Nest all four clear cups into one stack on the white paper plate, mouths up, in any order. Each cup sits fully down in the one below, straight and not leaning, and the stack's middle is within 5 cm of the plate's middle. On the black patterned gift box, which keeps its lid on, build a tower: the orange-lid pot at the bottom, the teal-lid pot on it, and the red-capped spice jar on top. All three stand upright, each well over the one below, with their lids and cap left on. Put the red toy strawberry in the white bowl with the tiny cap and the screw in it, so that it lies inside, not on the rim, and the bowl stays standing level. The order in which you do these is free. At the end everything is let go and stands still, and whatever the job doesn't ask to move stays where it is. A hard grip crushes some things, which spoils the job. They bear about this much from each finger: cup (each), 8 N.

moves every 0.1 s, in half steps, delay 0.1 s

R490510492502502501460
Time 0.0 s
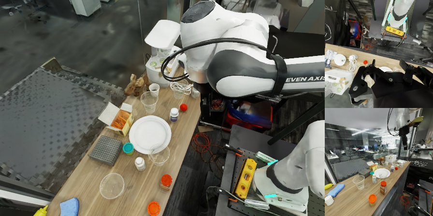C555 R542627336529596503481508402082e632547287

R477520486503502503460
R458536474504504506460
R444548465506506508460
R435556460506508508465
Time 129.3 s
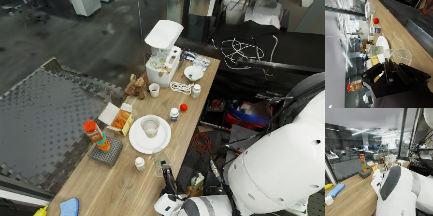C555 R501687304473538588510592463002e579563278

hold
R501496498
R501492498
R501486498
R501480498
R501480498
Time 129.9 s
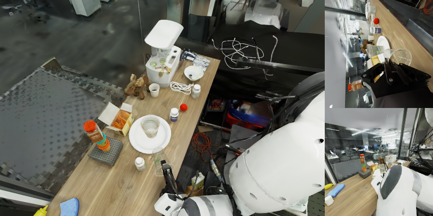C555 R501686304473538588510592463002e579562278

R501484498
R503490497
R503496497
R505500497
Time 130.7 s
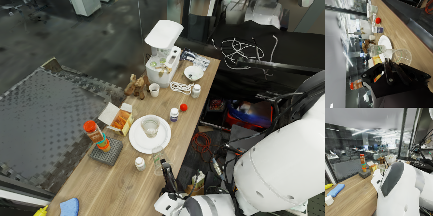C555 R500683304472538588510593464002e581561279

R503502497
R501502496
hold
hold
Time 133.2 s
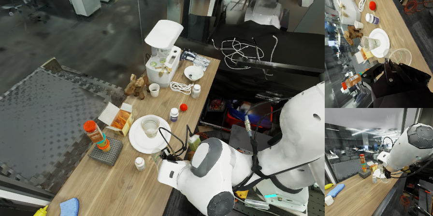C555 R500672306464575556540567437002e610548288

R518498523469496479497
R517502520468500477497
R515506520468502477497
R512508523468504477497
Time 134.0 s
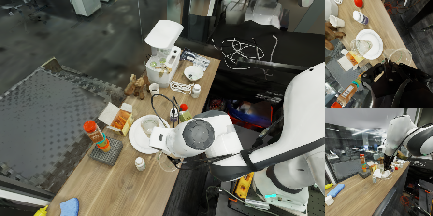C555 R501670311479594527549534420002e615548291

R506526519471510472497
R505530518471516474497
R504532520470520476497
R505534523470522476497
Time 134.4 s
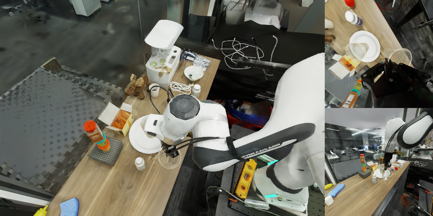C555 R502670314488599510547514413002e612548293

R505534525470524476497
R506532525472524476497
R506528519480518479497
R507528517479516481497
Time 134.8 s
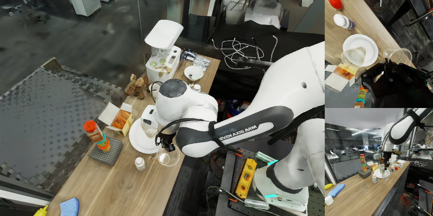C555 R502672317495600496537498407002e607549294

R508528515479516481497
R508528513479514481497
R510526516481514481498
R510526514481514481497
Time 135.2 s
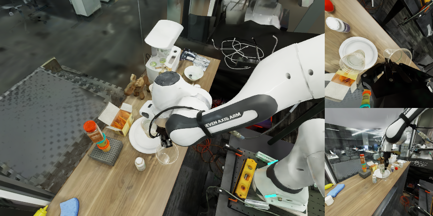C555 R501673319499599487530488405002e603551296

R510524509487510483497
R511522506492506487497
R510520501495502488498
R513518498495500488497
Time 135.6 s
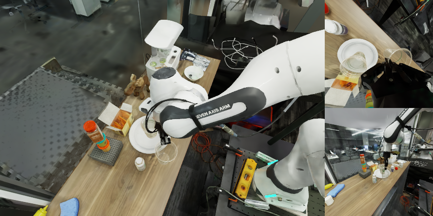C555 R501674320500598481525482405002e600552297

R513516498495500488497
R513516498495500488497
R508514501497502491497
R505512504498502493498
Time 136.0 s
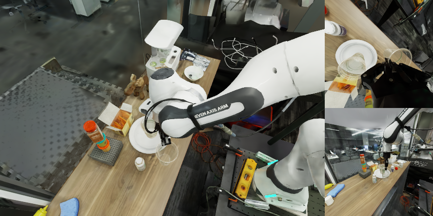C555 R502675320503598480525480405002e599552297

R503506505
hold
hold
R501496498
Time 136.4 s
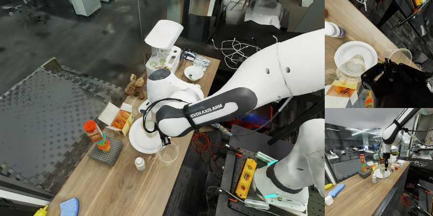C555 R502677320506598479524478405002e597553298

R501496498
R503498497
R503498497
R503498497
R503498497
R503498497
R503498497
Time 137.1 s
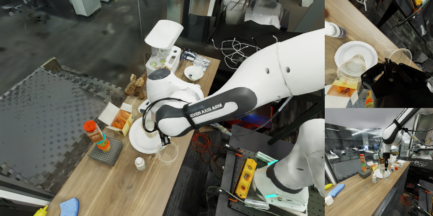C555 R502677320506598479524479405002e597553298

R503490497
R503484497
R503462497502504501498
R503444497502506501498
R503420499502508501497
R502404501502508501498
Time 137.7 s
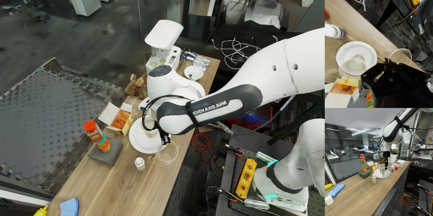C555 R502672320505598479521478405002e599552298

R501396509503508499498
R499394516504510499497
R491408539504512499498
R486422556505512497497
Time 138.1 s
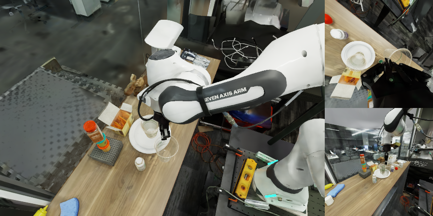C555 R501657319502597477516477404002e606550297

R476448579505512497497
R468470591504512495497
R460492598504510495498
R454508603504510495498
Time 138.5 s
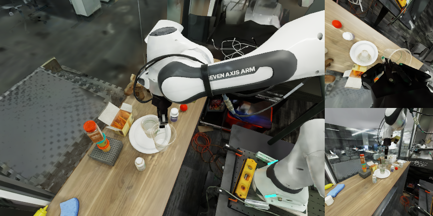C555 R499646327500597477510478403002e607550298

R448518603504508495498
R446520600502508494498
R446518594501506496497
R449516584
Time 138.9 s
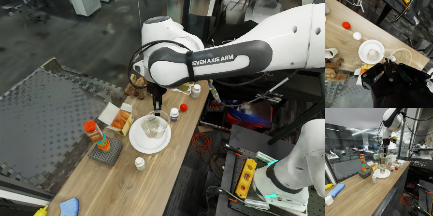C555 R495647341499598479503479402002e600552301

R454514571501502498498
R465512550
R468512540
R472510535498498499498
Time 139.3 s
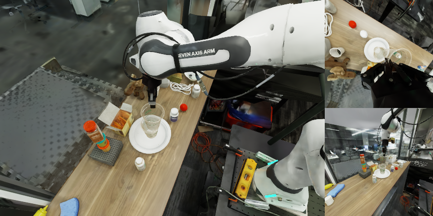C555 R490647350500598480499480402002e593555304

R474510536
R476510536
R478512535498498499498
R480512529
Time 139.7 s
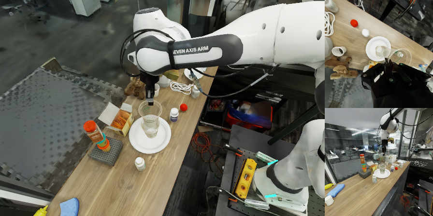C555 R488647353499598480498480402002e590557306

R481512527
R481512527
R481512525498498499498
R484512522
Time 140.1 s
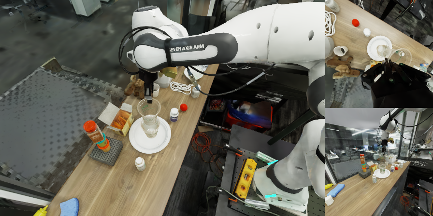C555 R487647356499598479497479402002e588558307

R486514517
R487514513
R488512511
R491510510
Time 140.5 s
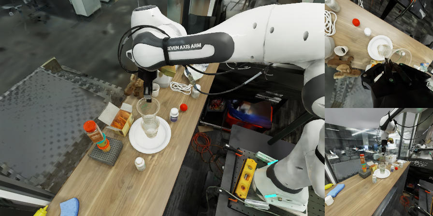C555 R486648357500598479496479402002e587559308

R493508508
R496504505
hold
hold
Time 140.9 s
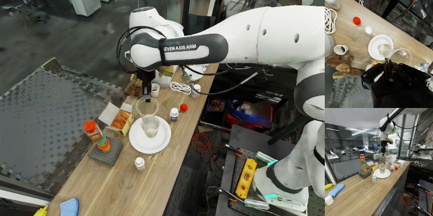C555 R485649358500598479498479402002e585561309

R503496497
R503498497
R503498497
R503498497
R503498497
R503498497
R503498497
R503498497
R504516499
R506534500
R506562500
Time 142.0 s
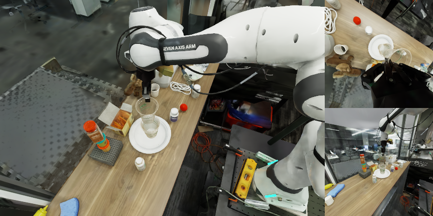C555 R485649358500598478498478402002e585561309

R503584503
R498596508
R493598508
R489582507
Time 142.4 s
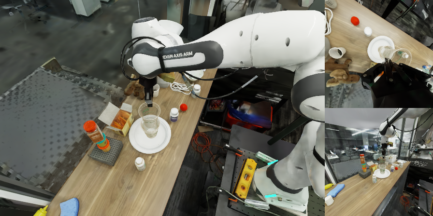C555 R487658357502597477497477403002e584561309

R489568507504500506498
R487556506504500506498
R487548506504500506498
R487542506
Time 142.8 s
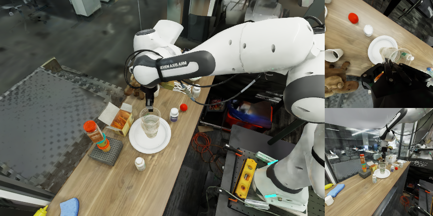C555 R487668358502597478497478403002e581563310

R487536506
R487534506
R487534506
R489534507
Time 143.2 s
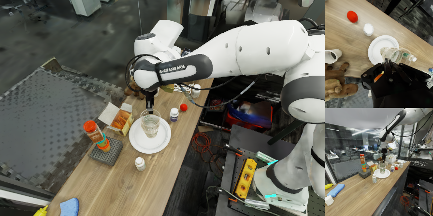C555 R487671358502598478497478402002e580564310

R489534507
R489530507
R487524506
R487518506
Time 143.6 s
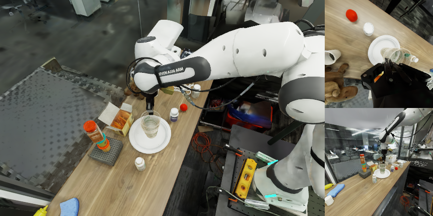C555 R487674358502598478497478402002e580564310

R487516506
R487514506
R489514507
R492514506
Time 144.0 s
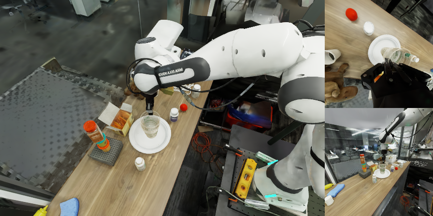C555 R487674358501598478498478402002e579565310

R495510503
R497506501
hold
hold
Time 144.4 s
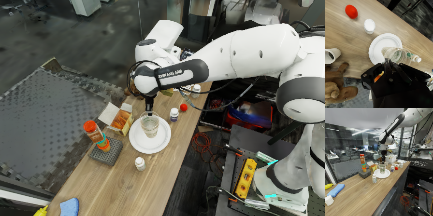C555 R486676358500598479498479402002e579565311

hold
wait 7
R500496500500500500524
R500496500500500500524
R500496500500500500521
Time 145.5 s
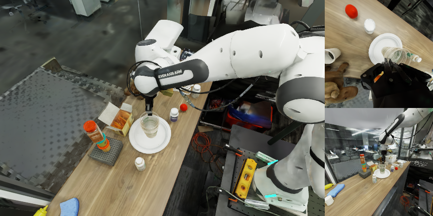C555 R486676359500598479498479402008e579565311

R500496500500500500513
R500478500
R500462500
R516444509501496503540
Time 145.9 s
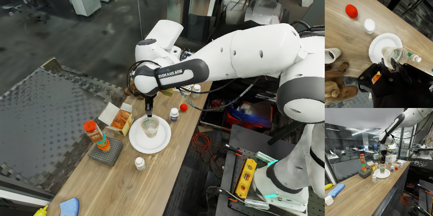C555 R485675359499598479498479402026e580565311

R534430517501494504540
R562446531503488505540
R584466538504486508531
R600488541506484508523
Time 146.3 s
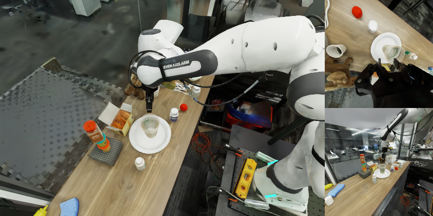C555 R487667362494598481502481402051e584562310

R602502542509484511514
R598508542511484512505
R594508539510482514500
R593504539510482514500
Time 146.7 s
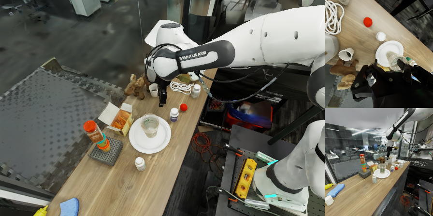C555 R499666370490598483510484402069e592557310

R591502538510482514500
R589502537510484516500
R585500536509484518500
R583504536509484518500
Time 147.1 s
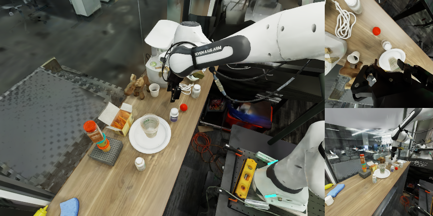C555 R511667378484598487520490402069e600554310

R582508537509484518500
R577522536508482520500
R574534532508482520500
R561554526506486513500
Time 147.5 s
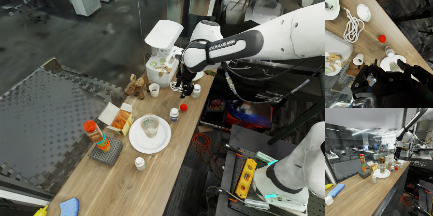C555 R523668385476596489528496404069e606552309

R547566517504492508500
R529556509
R513556506
R504554506
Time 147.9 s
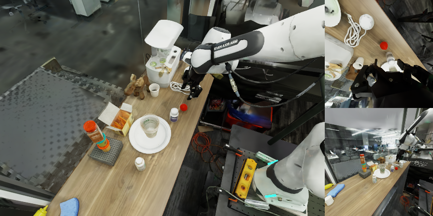C555 R530676387471595489532499405069e607552311

R500554506
R498550506
R498540506
R498534506
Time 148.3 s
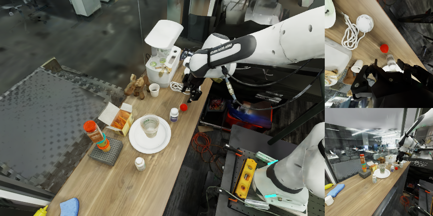C555 R531682388471595489532499405069e604554313

R498528506
R498528506
R498528506
R499530504
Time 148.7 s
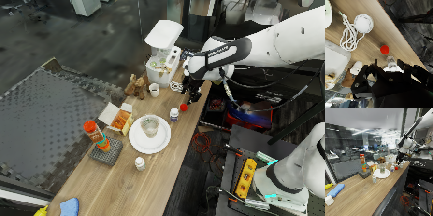C555 R531685388472595489532499405069e602555314

R499528504
R499522504
R499516504
R499512504
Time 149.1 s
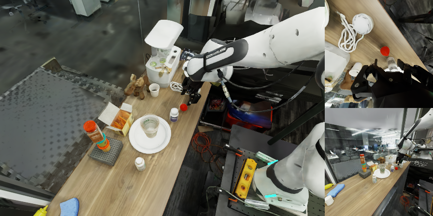C555 R531687388472595489532499405069e601555315

R496508505
R499508504
R499506504
R497504503
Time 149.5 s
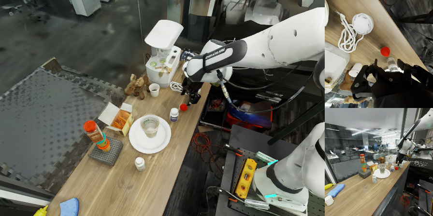C555 R531688388472595490533499405069e600556315

hold
R497498503
R497498503
R497498503
hold
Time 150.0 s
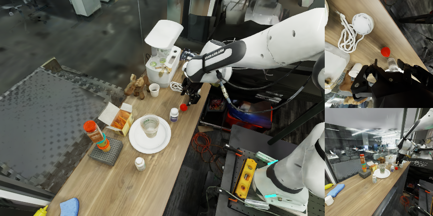C555 R530689388472595490533500405069e600556316

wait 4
R501512498
R501524498
R499548497
R498566499
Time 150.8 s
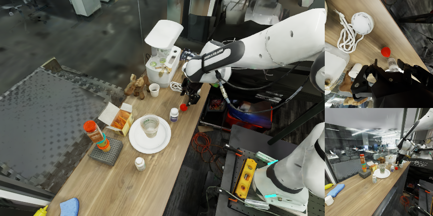C555 R530690388471595489532499405069e599557316

R497576501
R499578504
R498568506
R498556508
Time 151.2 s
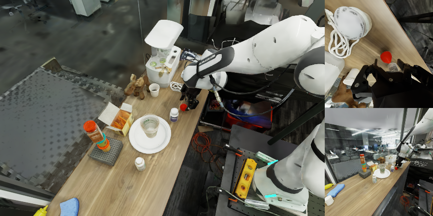C555 R530700387472595489532499405069e594560320

R498534508
R498516508
R498504506
R498498506
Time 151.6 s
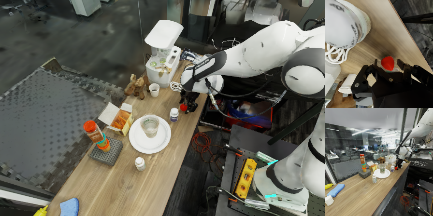C555 R530707387472595489533498405069e591563323

R499496504502500501460
R500498500503500499460
R501498498503500499460
R503498497500500500460
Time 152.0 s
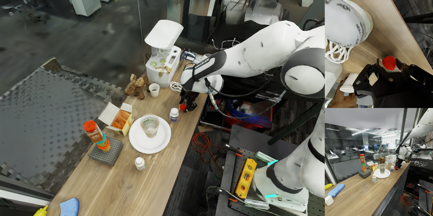C555 R530706388472595490533500405052e591563323

R504498495500500500460
R504498495500500500460
R504498495500500500460
R504498495500500500460
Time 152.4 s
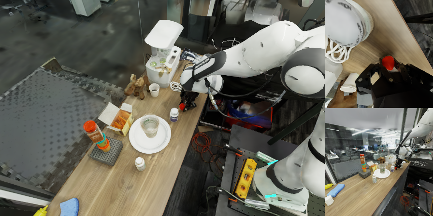C555 R529706388472595490533500405040e591563323

R504480495
R504462495
R503416497
R506378496
R511354499
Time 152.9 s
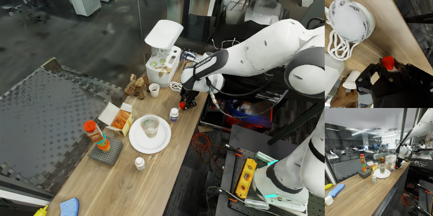C555 R529702390471595492533502406040e593561321

R516344503
R525374514495514496490
R530410524494526492490
R533450540495538488490
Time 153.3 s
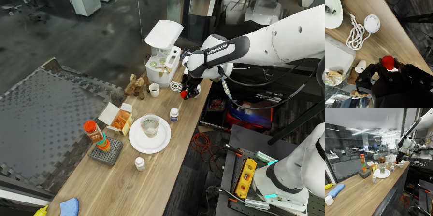C555 R530682393470595494530503405040e602555315

R532476550496546486490
R531494565496550486490
R529500579500552487490
R529504592502552488490
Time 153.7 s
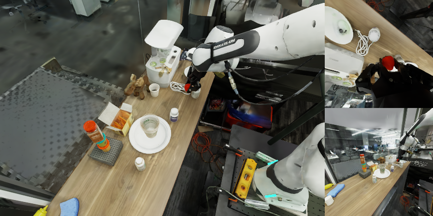C555 R535676400472596499510501400040e605554314

R527510599502552486490
R525514603502554486490
R524516607503554484490
R524516607505554485490
